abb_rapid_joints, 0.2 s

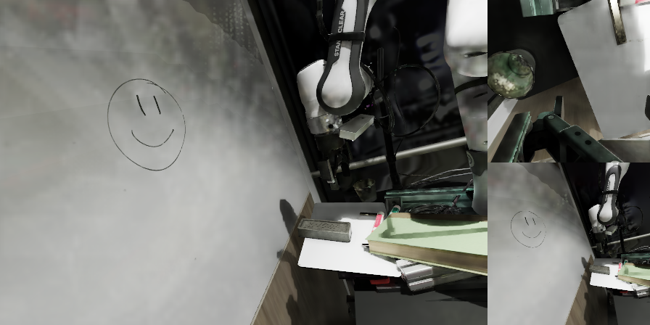R joints -16 -14 -4 -170 -7 160 8, 328 -113 122, 7 -4 -100, 37 93 -1, 83. Camera 204 602 419, 49 -86 -18, -83 -39 -39
MoveAbsJ [-16.3,-13.9,-3.9,-169.6,-7.2,160.3,8.3], vmax, fine, tool0;
g_MoveTo 82.8;

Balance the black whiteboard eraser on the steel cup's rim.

MoveAbsJ [-5.7,-19.5,-0.2,-169.2,-0.8,154.8,7.9], vmax, fine, tool0;
g_MoveTo 82.5;
